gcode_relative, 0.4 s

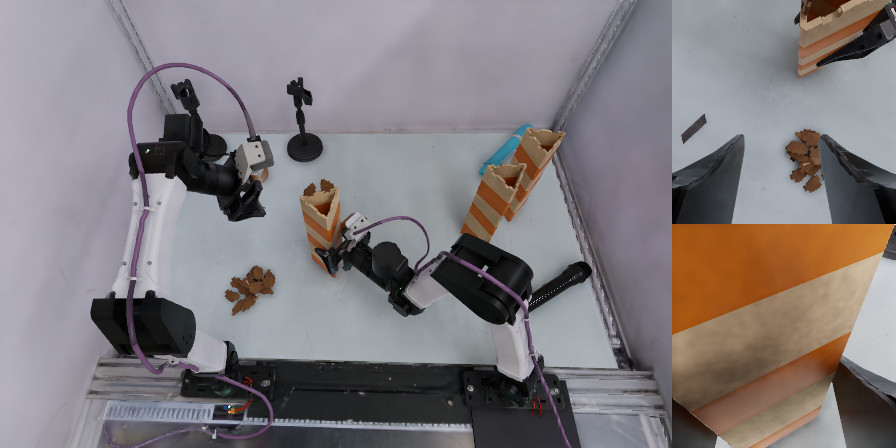R 315 91 98, 65 76 -4, 76 -65 0, 73. L 300 226 284, 32 -67 -67, -92 -38 -6, 53. Camera -184 21 963, 53 6 -85, 4 -100 -4

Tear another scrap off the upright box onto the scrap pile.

T1 G91 G1 X0.0 Y0.0 Z0.0 A0.0 B0.0 C0.0 S66.9
T2 G91 G1 X42.2 Y-50.3 Z6.6 A-0.2 B-2.8 C0.8 S54.0
